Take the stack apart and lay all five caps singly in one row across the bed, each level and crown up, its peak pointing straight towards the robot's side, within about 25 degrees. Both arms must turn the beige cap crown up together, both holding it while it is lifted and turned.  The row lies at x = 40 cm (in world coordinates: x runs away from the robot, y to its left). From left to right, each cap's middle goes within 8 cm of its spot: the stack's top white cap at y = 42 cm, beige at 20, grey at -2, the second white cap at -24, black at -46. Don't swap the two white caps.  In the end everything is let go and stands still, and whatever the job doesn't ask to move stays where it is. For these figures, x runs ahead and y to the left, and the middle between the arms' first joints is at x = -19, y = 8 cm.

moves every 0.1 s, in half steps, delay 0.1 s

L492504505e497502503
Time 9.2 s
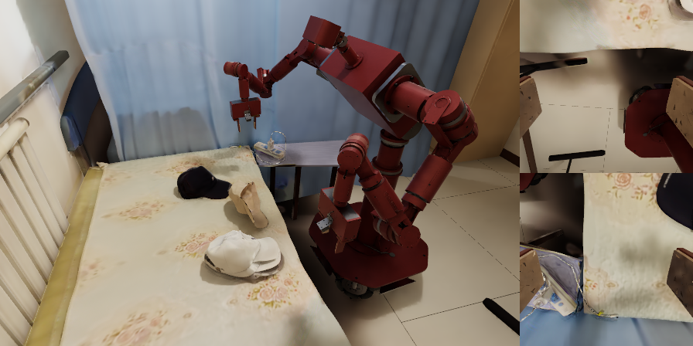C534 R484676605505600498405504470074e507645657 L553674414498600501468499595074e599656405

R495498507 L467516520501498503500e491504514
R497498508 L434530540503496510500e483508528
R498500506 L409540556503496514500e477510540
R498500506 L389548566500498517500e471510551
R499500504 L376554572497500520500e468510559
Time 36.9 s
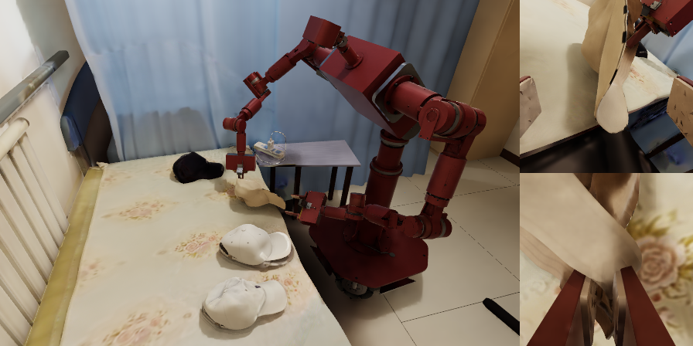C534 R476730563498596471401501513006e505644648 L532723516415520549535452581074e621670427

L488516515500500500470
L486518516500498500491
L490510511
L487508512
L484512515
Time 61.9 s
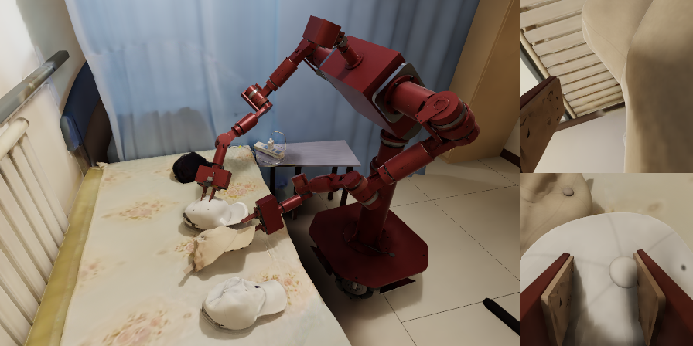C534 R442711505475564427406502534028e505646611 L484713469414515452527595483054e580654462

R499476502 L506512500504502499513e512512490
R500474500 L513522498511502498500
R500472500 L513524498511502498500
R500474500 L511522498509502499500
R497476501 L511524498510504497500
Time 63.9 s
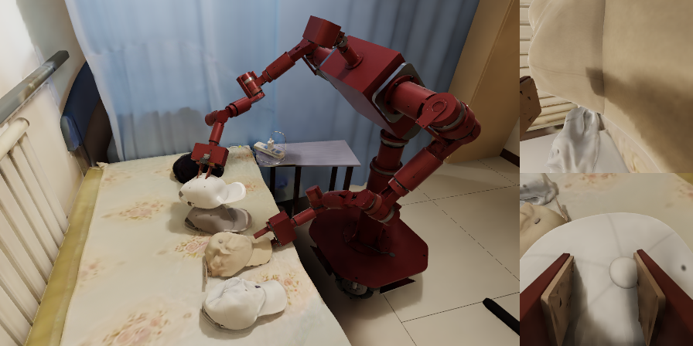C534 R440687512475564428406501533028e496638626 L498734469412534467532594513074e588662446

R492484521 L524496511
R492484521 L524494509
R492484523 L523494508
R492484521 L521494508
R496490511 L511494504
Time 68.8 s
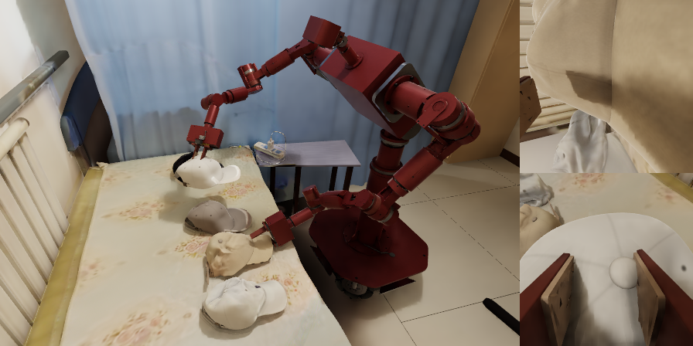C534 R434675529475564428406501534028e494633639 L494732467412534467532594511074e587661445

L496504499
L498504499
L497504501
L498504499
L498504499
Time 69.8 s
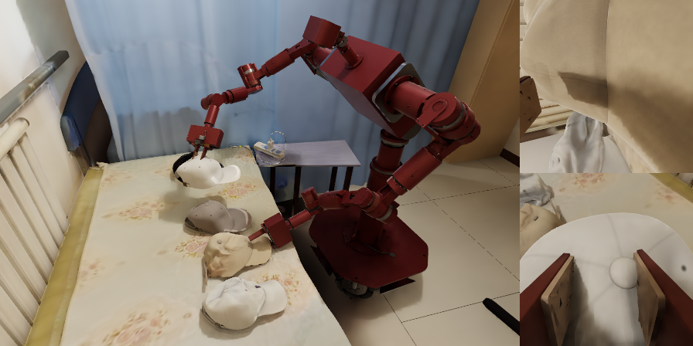C534 R434675529475564428406501534028e494633639 L493734466412534467532594511074e587661448

Le509506503
hold
hold
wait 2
R497504501e503504499
R488514509e508516496
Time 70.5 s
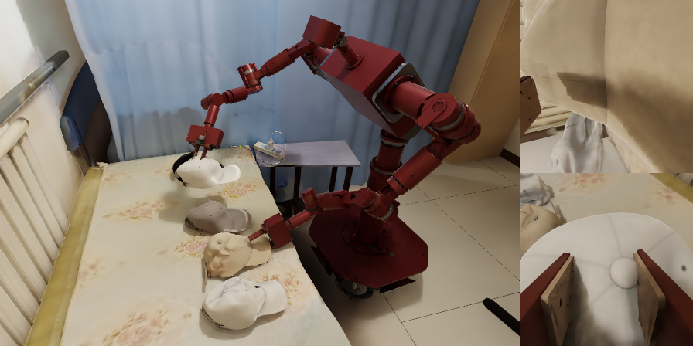C534 R434675529475564427406501533028e494634639 L493735467412534467532594511074e588661449

R480530520499498502490e517532494
R475546533e526544493
R475562546e533550491
R478576556e539554491
R485588565e543556492
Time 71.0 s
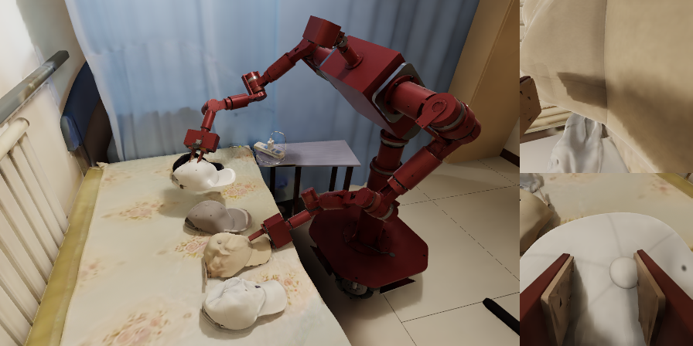C534 R427686538474563427405499532028e500643637 L493735467412534467532594511074e588661449

R493592572e544552495
R503592573e546548497
R510582565e539540497
R514564550e530528500
R510540531e517516500
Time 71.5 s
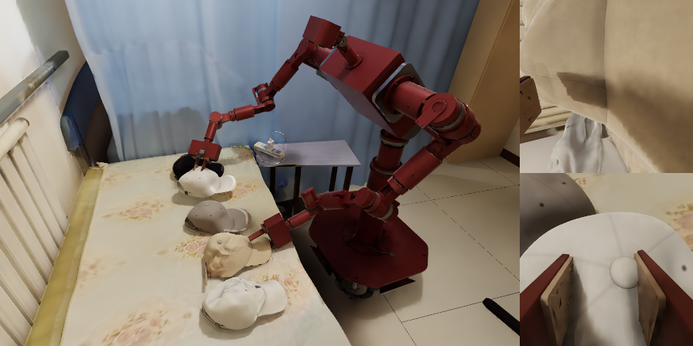C534 R427709556474564428405499533028e511654636 L493735467412534467532594511074e588661449

R504516512e507506498
hold
hold
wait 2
R501512498499502497490 L508502507
R501524498 L517502517
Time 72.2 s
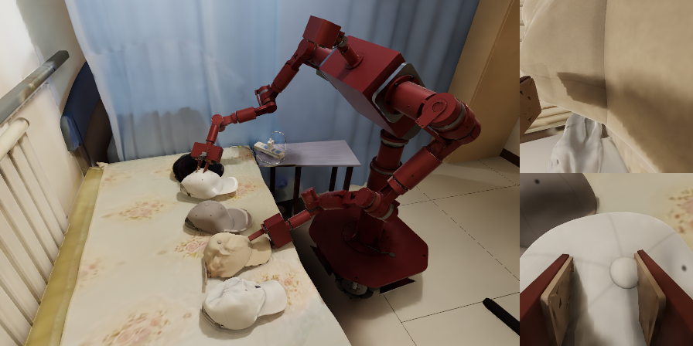C534 R428713559475564428406500533028e513656635 L493735467412534467532594511074e588662449

R501526498 L518500519
R500524500 L517500517
R500512500500500500534 L520502514
R500502500500502500534 L523500513
R500502500500500500519 L526500511
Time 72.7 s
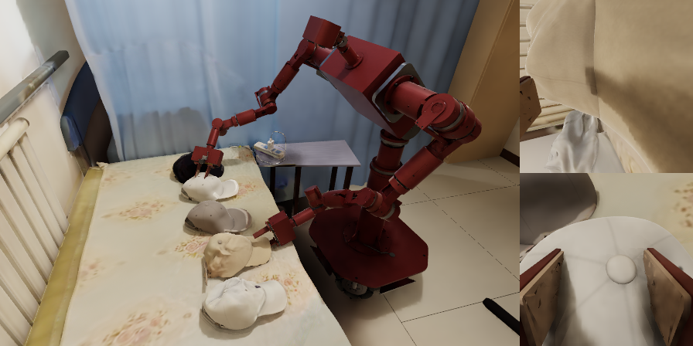C534 R428718558475564427406501534051e513657633 L498735471412534467532594512074e590663450

L526500510
R503490503501500498514 L524500509
R504478508500500500514 L524500509
R504476508 L526500510
R503478510 L526502510
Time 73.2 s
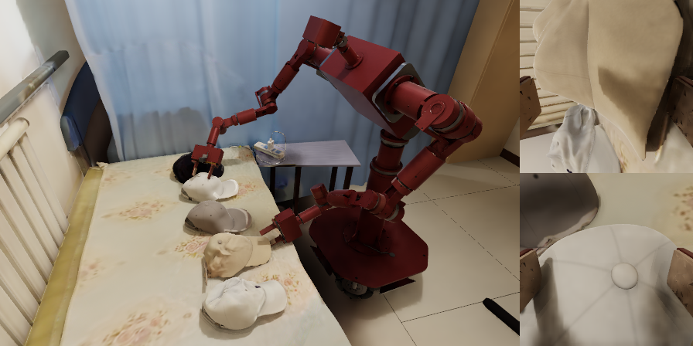C534 R428715558475564427406501533074e513657634 L504735474412534467532594512074e593664450

R503478510 L524498509
R503476510 L524494509
R503478510 L523494506e496498492
R503480510 L521496506e494498494
R502488505 L511498504
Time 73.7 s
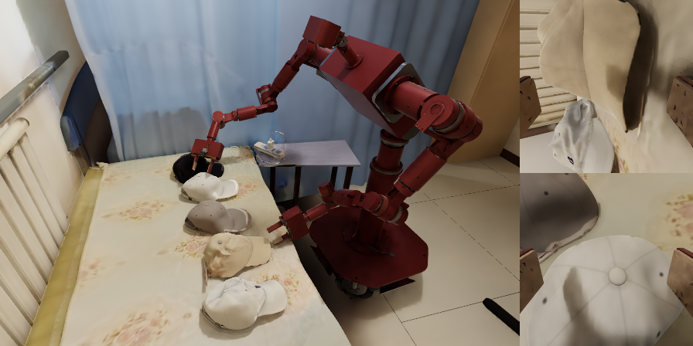C534 R429708561475563427406501534075e514657639 L512734477412534467532594511074e595665448

R501490503 L509490503
R504486501 L515482505
R506484502 L516480504
R503486503 L514482503
R504486501 L508480501
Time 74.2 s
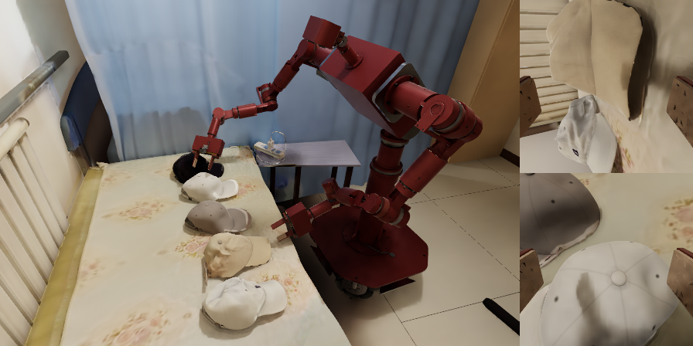C534 R430704561475563427406501534074e514657642 L515730479412534468532594511074e595665446

R506486502 L506476502e482490485
R505484504 L506472500e478488484
R503486503 L504476499
R502494501 L500488500
hold
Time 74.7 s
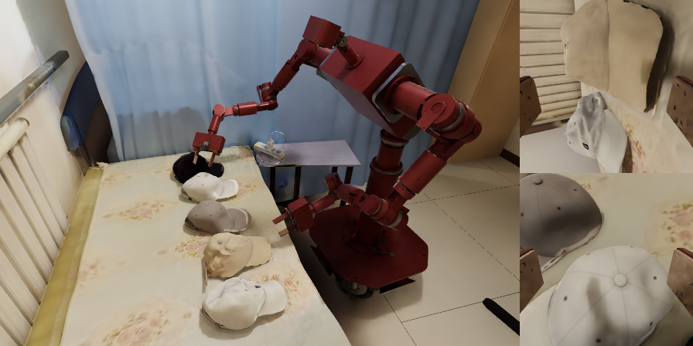C534 R431700562475563427406501534074e515656644 L517724479412534467532594511074e592664443

hold
hold
R506498502e505504504
R523490508496502499500e520512514
R544482518494502498500e542524526
R564478530e558530534
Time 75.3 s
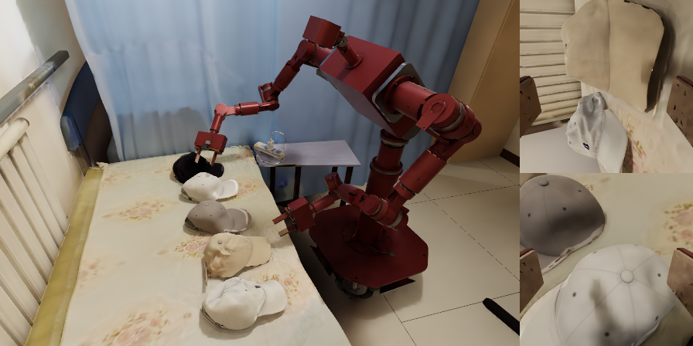C534 R434699563475562426406502534075e518658647 L517724479412534467532594511074e592664443

R575476538498500499500e568530542
R584476543e573526546
R588476545502500501500e575520546
R583484541506498500500e566514541
R567488533506498502500e552508532
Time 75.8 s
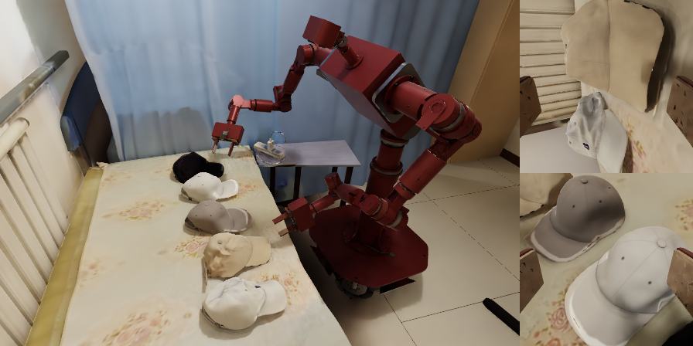C534 R455691573474562426406502534075e535665657 L517724479412534467532594511074e592664443

R540494519e533504521
R516498508e510500508
hold
hold
hold
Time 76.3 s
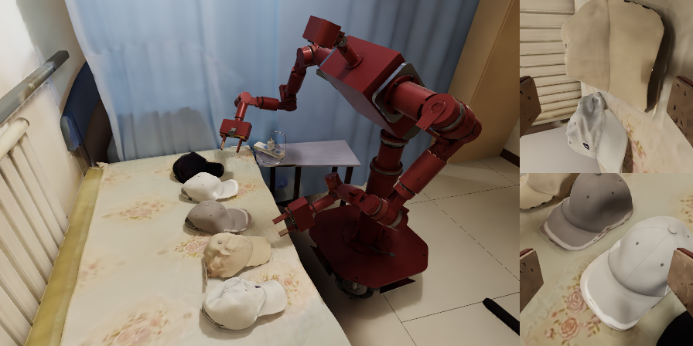C534 R463690577474563427406501534075e542665661 L517724479412534467532594511074e592664443

hold
hold
hold
hold
hold
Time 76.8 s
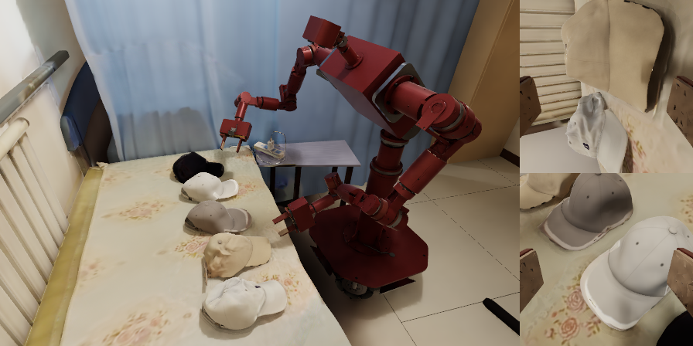C534 R463690577474563427406501534075e542665661 L517724479412534467532594511074e592664443

hold
hold
hold
hold
hold
